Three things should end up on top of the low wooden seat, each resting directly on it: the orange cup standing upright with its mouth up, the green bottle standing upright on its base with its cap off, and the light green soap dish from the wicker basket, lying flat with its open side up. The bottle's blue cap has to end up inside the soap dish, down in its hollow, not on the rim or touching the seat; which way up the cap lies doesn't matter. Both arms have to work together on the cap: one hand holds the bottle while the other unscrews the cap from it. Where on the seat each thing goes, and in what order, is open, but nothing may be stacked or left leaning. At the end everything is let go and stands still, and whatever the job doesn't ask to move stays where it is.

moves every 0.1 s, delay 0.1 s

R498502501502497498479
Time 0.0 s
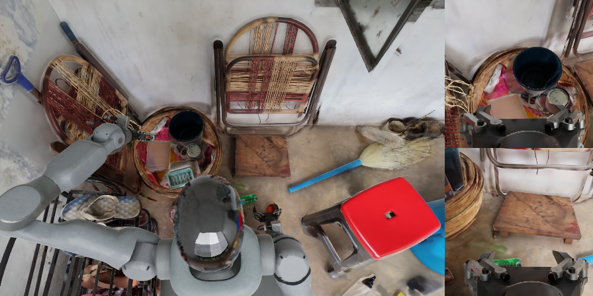C563 R544842348490559580599499513097e566766203 L405770408515584553596501471097e362671291

R497504501503494496479
R493509501505487492486
R490511503508482488500e536499516
R488517502510477485500e541500523
R485520502512473483500
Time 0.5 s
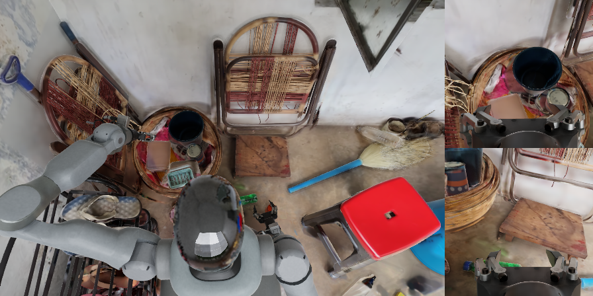C563 R541844350481552583593483532077e575766207 L405770408515584553596501471097e362671291

R486524503510473481500
R487526504507475479500
R487525506505478476500
R486526507503480474500
R484527508500481473500
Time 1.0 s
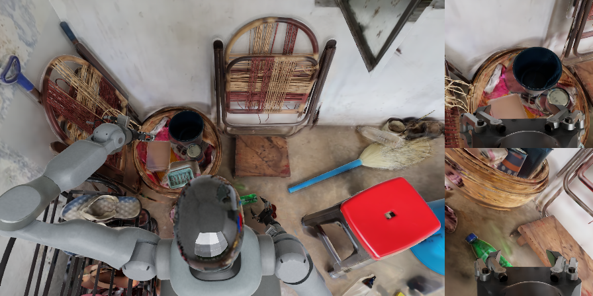C563 R533855353464552578556445562077e590770222 L405770408515584553596501471097e362671291

R485527509498483471500
R485526510494485472500
R483525509491486474500
R486522512486489476500
R487524510481492476500
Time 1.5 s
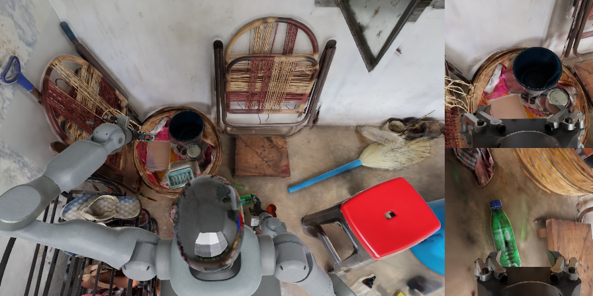C563 R528871358478577560503439579077e593781243 L405770408515584553596501471097e362671291

R488519512482494479500
R487519509483495483500e463530550
R491515505488496488500e462524527
R489510504492499494500
R496505502496500497500
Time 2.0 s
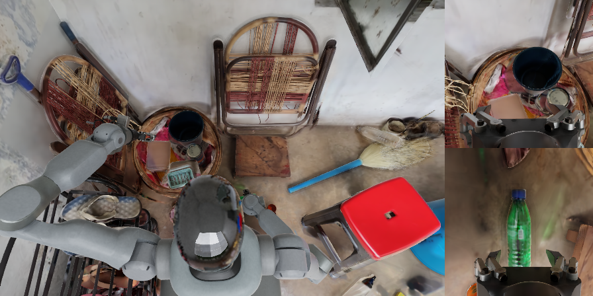C563 R525880363502594534480467592077e583793268 L405770408515584553596501471097e362671291

R497501502e492504501
R500502498e495502496
hold
hold
hold
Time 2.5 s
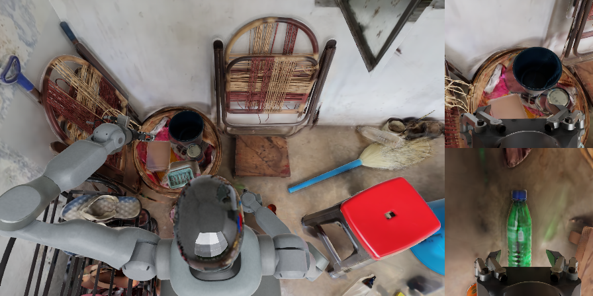C563 R524881363503595532479470593077e579795270 L405770408515584553596501471097e362670291

hold
R500506501
R501512502
R502521504e482508492 Le514480504
R502527506e477510492 Le519474506
R501530506 L497500499
R502529508
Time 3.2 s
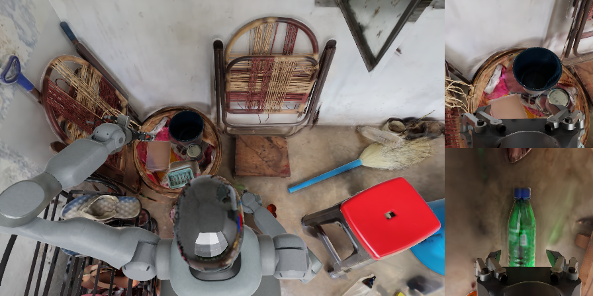C563 R525890365503595532479470593077e574798268 L405770408514584553596502471097e366665292

R501522507 Le519478506
R501517505 Le523473508
R500510504e489504501 L498499500
R500505503e491503499
R499502502500501500460 Le513486504
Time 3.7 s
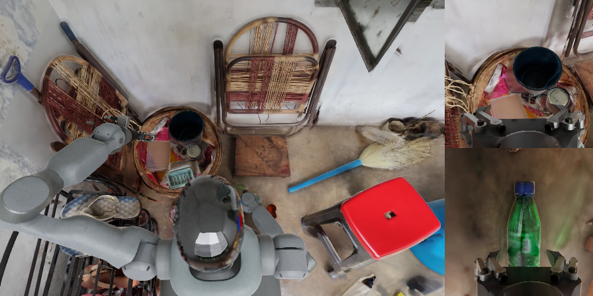C563 R526899368503595531479470593077e569799270 L405770408514584553596502471097e370661294

R500500501500501500460 Le513487504
R500499502500501500460
R500499502500501500460
R500499502501500500460
R501500500500500500460
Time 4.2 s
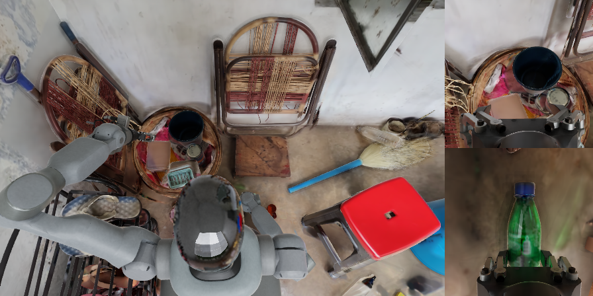C563 R525899368503595531480470593051e568800270 L405770408514584553596501471097e372658294

R501495499 L506505498501503500460
R502490499 L513509496502507501460
R503479500501500501490 L527521490503514501464
R503472499 L537528487504520501484e498508512
R499462506503501507490 L550536482505525501494e498511520
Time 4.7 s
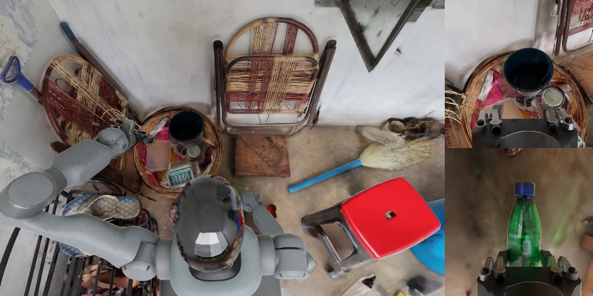C563 R526894367503595531480470593051e570799269 L413774407521581554590505457053e372660297

R495456514505502512490 L555539482506528502500
R493453525507503517490 L561539480506530502500
R487451533508503522490 L561536482507530502500
R487451537509504525490 L562534482507530502500
R487452539509505526490 L562532483507531502500
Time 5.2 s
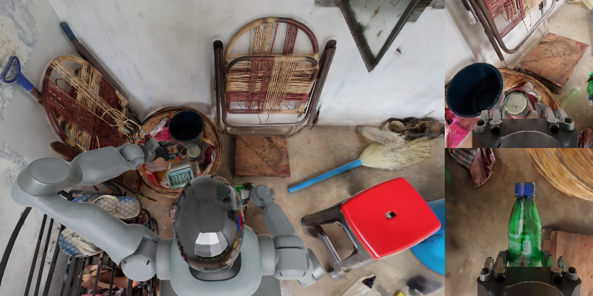C563 R519871377475588540495457590051e575797264 L442792398546575547555517419050e375667312

R487454538509505526490 L562528486507531503500
R485453539509505526490 L562527488508531503500
R488461533507504523490 L560526492507527502500
R490465530507504520490 L555527496506523502500
R493476522504503514490 L546524501505516501500
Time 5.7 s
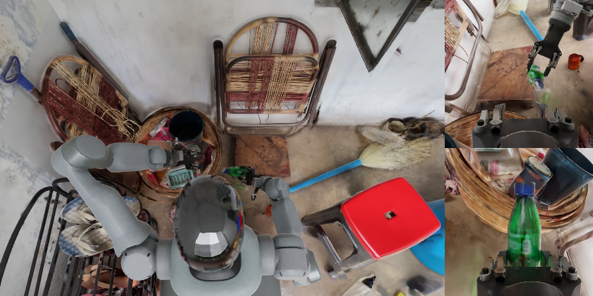C563 R511847396444561555523447582051e572798264 L474807390563573527505531405050e389676335

R495485514502502509490 L536522504503510501500
R497492507502501505490 L522517504501505500500
R499498502e506498502 L513511505
Re507498502 L504507503
L503502501
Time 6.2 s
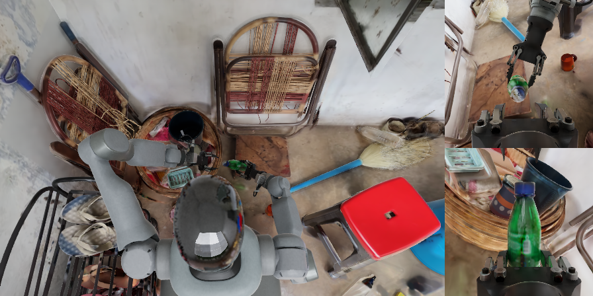C563 R509842401438552559531447579051e570799266 L488816391566572521492534406050e400683345

hold
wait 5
L503501500
L505503501
L508506502
L511508503
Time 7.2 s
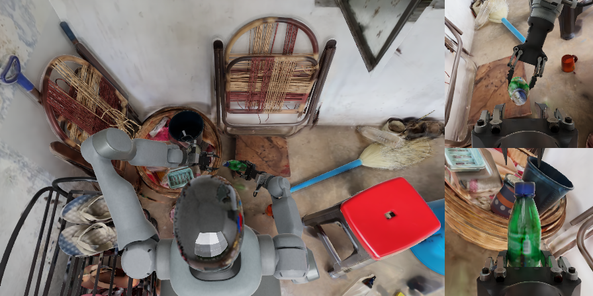C563 R509842400438552559531447579051e571799266 L490817392566572521492534406050e402685347

L513510503
L513510503
L509509503500500501500
L507507503
L504505503
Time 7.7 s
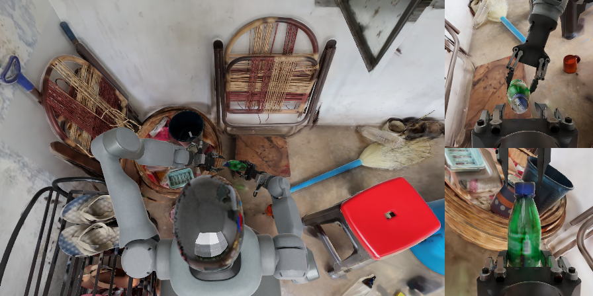C563 R509842400438552559531447579051e571799266 L496821393566572521492534406050e406689350

L502504502
L501502501501499500462
L500500501501500500462
L500500498500501500474
L500500499500500500483
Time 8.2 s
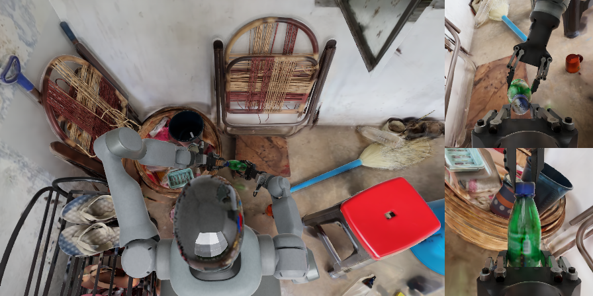C563 R510842401438552559532447579051e571799266 L497823394566572522492535407029e407690351

L500500499500500500483
L500500499500500500483
L500500499494494498490
L500500499489489497490
L500500500480478493490
L500499500473469490490e475516494
L500499500469465488490
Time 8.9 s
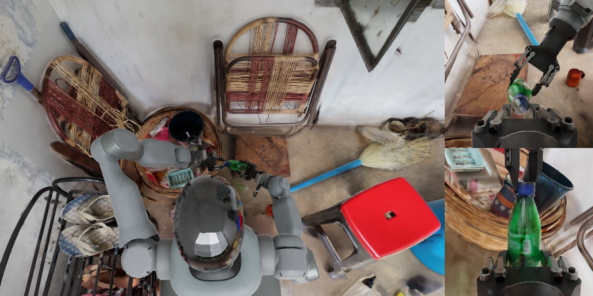C563 R509842400438552559531447579051e571799266 L496823393565573521519512403029e403693350

L501499500467463487490
L501499500467463487490
L500498500467464488490
L499498500472469490490
L499497500477474491490
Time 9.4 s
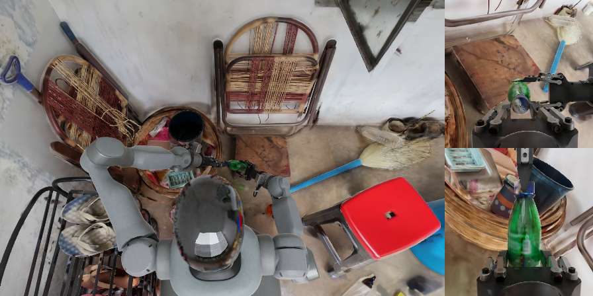C563 R509842401438552559531447579051e571799266 L496823393566572521570452448029e391702346

L499497500485483494490
L498497500491490497490
L496494499496495498490
L494492498
L492490497
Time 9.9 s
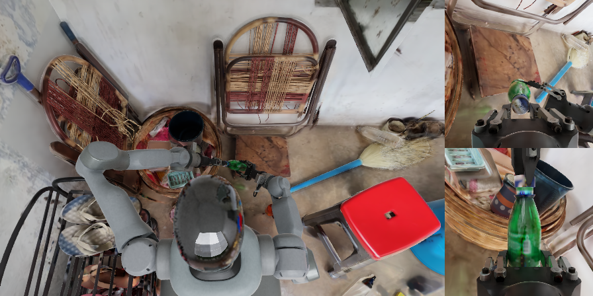C563 R510842401438552559531447579051e571799266 L495821392566572522575438476029e386705343

L490489496
L490491495
L492492496
L495496497
L498499499
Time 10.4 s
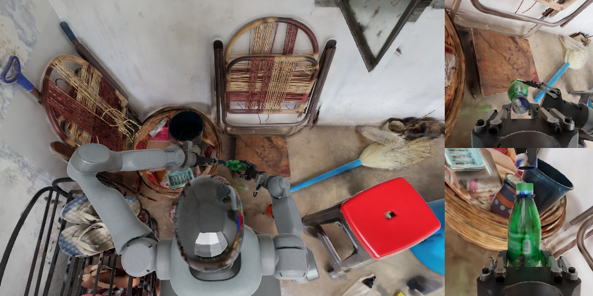C563 R510842401438552559531447579051e571799266 L491816391566571522575438476029e382702340

hold
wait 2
R507501504500503502490 L495503498499500503490
R515502507501506504490 L491504497499500505490
R531506514502512509490 L484507494499500508490
R542509519502517513490 L478511491498500511490
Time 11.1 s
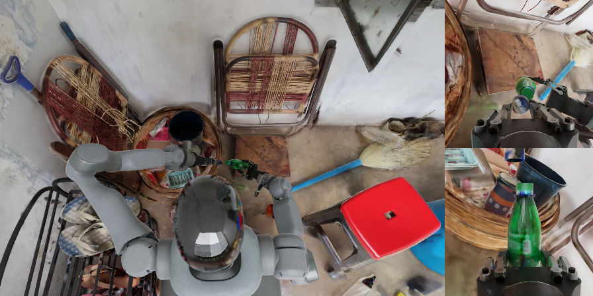C563 R515842404440546565542448575051e569799264 L486818390561576522579444477029e381699339

R557514521502523517490 L471513488498500513490
R564514522502526519490e492502491 L467514488498500515490
R569519519502527520490e494501495 L465514487498500515490
R569518516503526519490 L466513487498500514490e499494497
R570521511502527520490 L465513487498500514490e498496497
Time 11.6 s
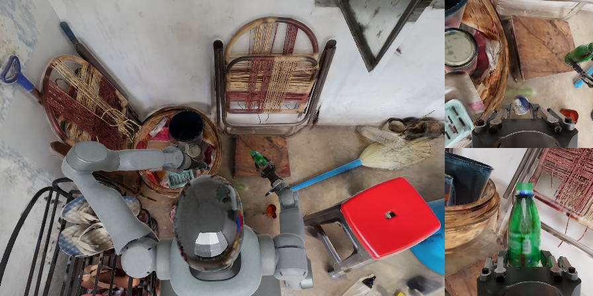C563 R544846413460525588580463547051e565800260 L470824385540589520591464479029e382694338

R569519509503527521490 L465513488498500514490
R566519506503526520490e493502509 L464512489498500513490
R563521502502525518490e499501510 L464512488498500513490
R546526499501517513490 L463512489498500513490
R535526500501513510490 L464511488498500512490
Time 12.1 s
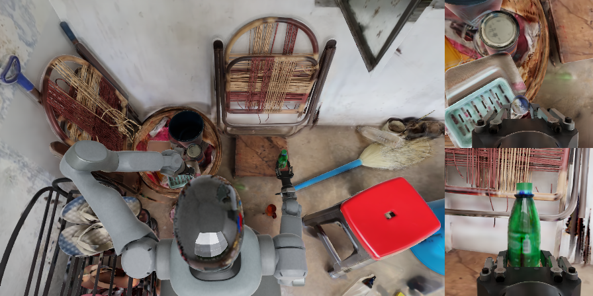C563 R578855416497511599600494503051e559802264 L450831380516597518597487480029e383691338

R520527499500508506490 L467510490498500510490
R509527499500504503490e507499516 L472509491498500509490
R504521499e511498512 L480506495499500507490
R500516499 L488503497500500504490e496504499
R501507500 L494501498e495505498
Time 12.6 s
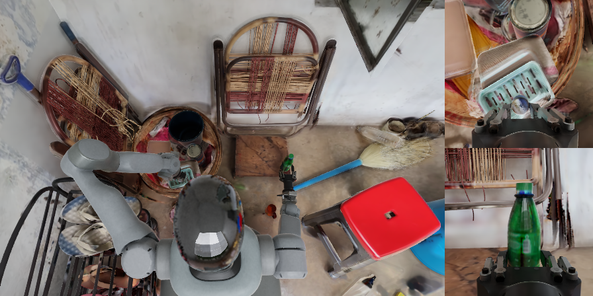C563 R586866415507510599600502493051e559802272 L436835377500599516598503480029e384690338

R500502501 L499501497
hold
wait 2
R501502501
R501505501
R500507500
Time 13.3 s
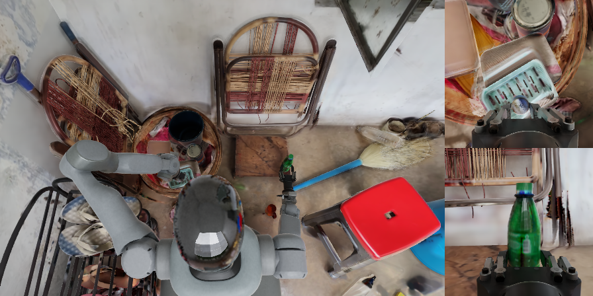C563 R586867415507510599600502493051e559802273 L435835376500599516598503480029e383691338

R500508499
R499507499
R499507500e506498504
R499508499e507498503
R500500500500500500490
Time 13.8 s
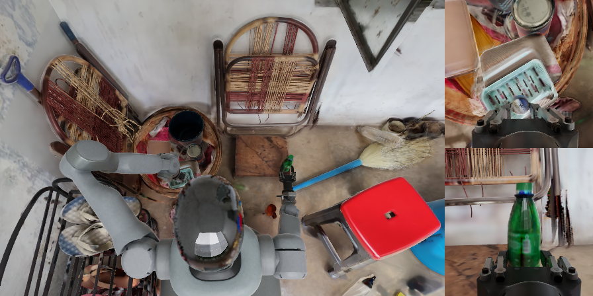C563 R586869416507508599600502493051e560802276 L435835376500599516598503480029e383691338

R500500500
hold
hold
hold
R499501500500500500528 L499504501
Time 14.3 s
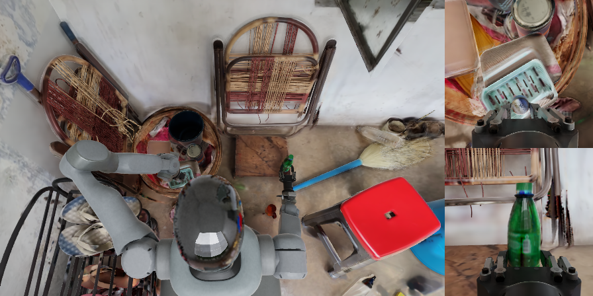C563 R586869416507508599600502493051e561801276 L435835376500599516598503480029e383691338

R499501500500499500528 L498507502
R500500499500499500524 L496512505
R500500499500500500508 L494515507
R500498494 L494516505
R500497489 L494514505
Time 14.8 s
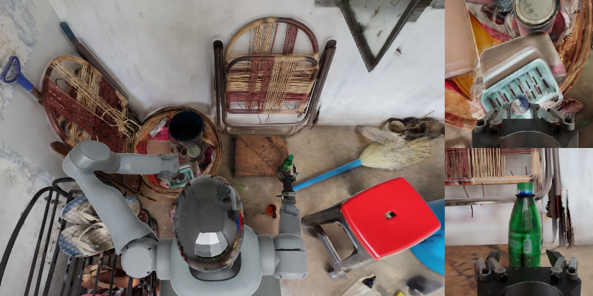C563 R586869416507508599600503493078e561801275 L433840377500599516598503480029e383694339

R498494479 L496510504
R497489473 L497506503
R487483469498498502500e512494453 L499502502500500500514
R477477471497496504500e514490450 L500501501500500500514
R458470479497491506500 L500500501500500500512
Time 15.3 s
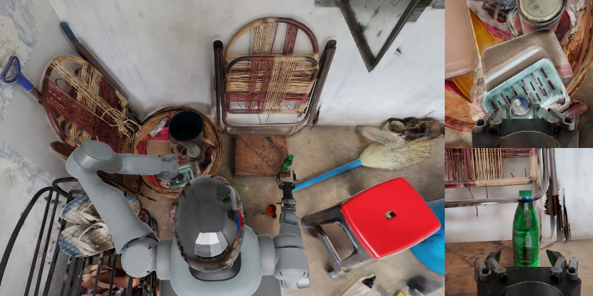C563 R582865403506512599600505493078e562800259 L432844378500599516598503480035e384697340

R449468486495490509500
R441465490494489510500 L501494501
R438463491494489510500 L502489500
R437464491493489510500e515489482 L503476500501501500500
R437466490493489510500e517490488 L503465500502501499500
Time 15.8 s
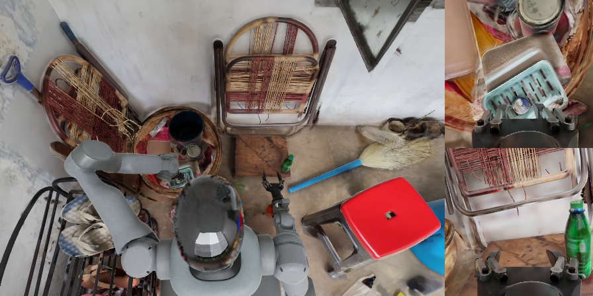C563 R555852396486524596597522508078e565795241 L432841378500599516598503480042e383694338

R436469488493488508460 L499452506506501498500
R436473486492488507460 L495444509508501497500
R437475486491488505465 L491439514510502496500
R437476485491488504484 L488437518512503496500
R436476485491488505494 L488444516511502496500
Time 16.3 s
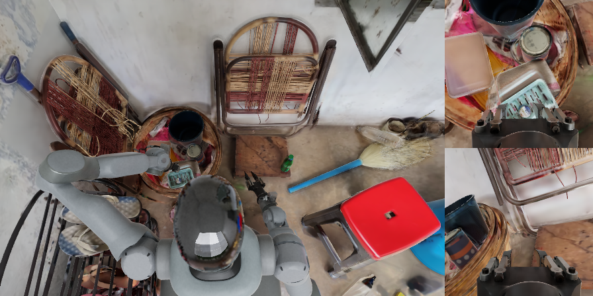C563 R523841389464537586590537522036e569793238 L430813384505596529597502478042e372682322

R435477485491488505500 L490451514510501496500
R435479484491489503500e501507520 L493466509507501497500e491489471
R435482483490489501500e501508526 L496477506505501498500e499487483
R434488479489488498500 L497490502
R434491478488489497500 L500497500
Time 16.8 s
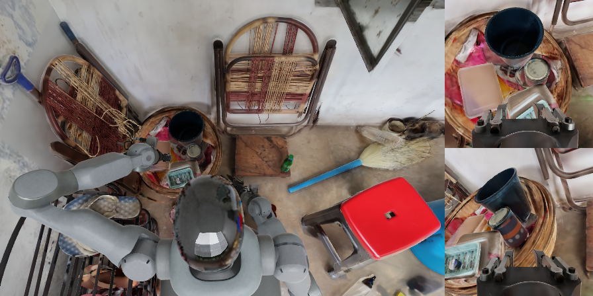C563 R491833381447551568583546531032e569796248 L426794391511590542597500475042e364676306

R435496482488491497500e520504569
R442504484490490493500e519500578 Le507490503
R456515489493492494500 Le508488503
R464516495495494496500
R477516500496497498500e494500527
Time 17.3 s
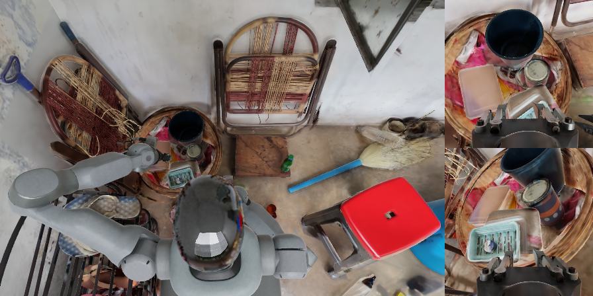C563 R463834376443566550582546533032e571799275 L426794391511590542597500475042e365674306

R485509505e503496523
R497509503 Le507491503
R501505500 Le507491503
hold
hold
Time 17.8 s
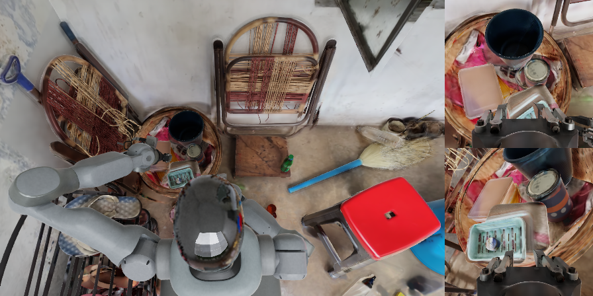C563 R458838377443567547582546534032e569798283 L426794390511590542597500475042e367672306

hold
hold
hold
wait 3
R497503502
R494506503
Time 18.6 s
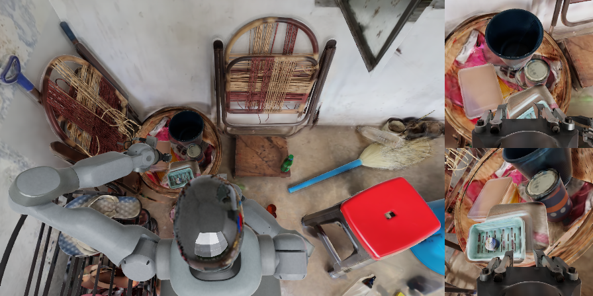C563 R458838377443567547582546534032e570798283 L426794390511590542597500475042e367672306

R490511507501500501500e504495519
R486514509e504493525
R488521509500500500500
R485521508
R487516508e497495522
